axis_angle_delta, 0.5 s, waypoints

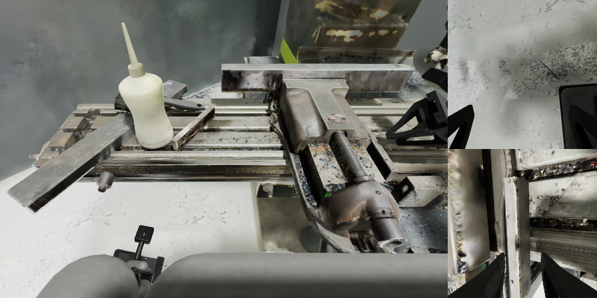R 391 -293 56, 29 48 -83, -2 -87 -50, 34. L 279 308 -360, 47 16 -87, -9 -97 -23, 89. Base. Camera 63 61 362, 69 0 -72, 0 -100 1

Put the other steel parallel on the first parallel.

right position: 0.6 1.6 -2.4; rotation: 0.17 0.68 0.71 0.4; gripper: 3.5
left position: 0.0 0.0 0.0; rotation: -0.01 0.97 0.25 0.1
base: 0.0 0.0 0.0
